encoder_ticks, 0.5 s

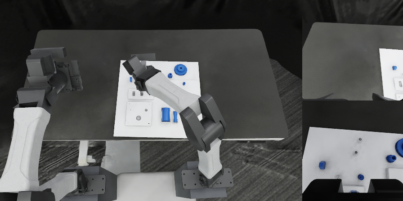R joints 36 114 85 -35 23 30, 390 -30 64, 57 -8 -82, -3 -100 7, 9. L joints 0 73 72 -41 0 -1, 339 249 225, 74 0 -67, 1 -100 1, 74. Camera -39 -22 909, 39 -2 -92, -5 -100 1
2455,3341,3020,1655,2312,2393,9,2047,2877,2863,1583,2044,2038,74

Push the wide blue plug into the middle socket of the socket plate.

2491,3366,3036,1627,2347,2450,0,2047,2877,2863,1583,2044,2038,73
